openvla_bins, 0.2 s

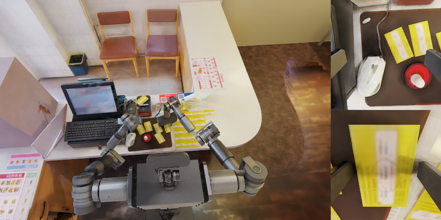R 15 132 1523, 2 52 85, 94 -29 16, 63. L -242 101 1383, -1 19 98, 100 -6 2, 80. Camera 1390, -2 -51 -86

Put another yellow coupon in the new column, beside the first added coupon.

128 128 129 128 128 128 196 128 128 128 128 128 128 255
